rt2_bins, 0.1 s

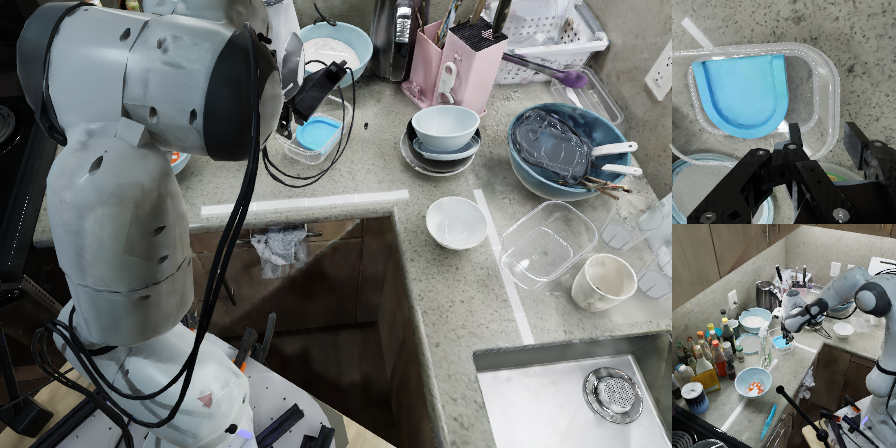R 574 184 106, 14 2 -99, -99 8 -13, 41. Camera -38 -272 880, 47 27 -84, 49 -87 0

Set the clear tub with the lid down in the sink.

0 126 128 128 127 127 130 140
